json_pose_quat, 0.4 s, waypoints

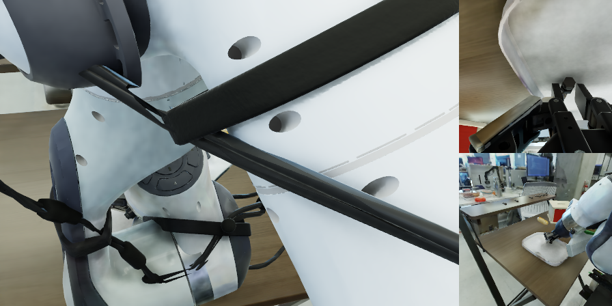R 576 97 19, 60 -10 -79, 16 99 -1, 22. Camera -97 213 690, 74 -22 -63, -17 -98 15
{"arm": {"position": [0.576, 0.097, 0.019], "rotation": [0.323, 0.076, 0.943, -0.029], "gripper": 0.022}}

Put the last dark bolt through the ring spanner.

{"arm": {"position": [0.575, 0.097, 0.022], "gripper": 0.000}}
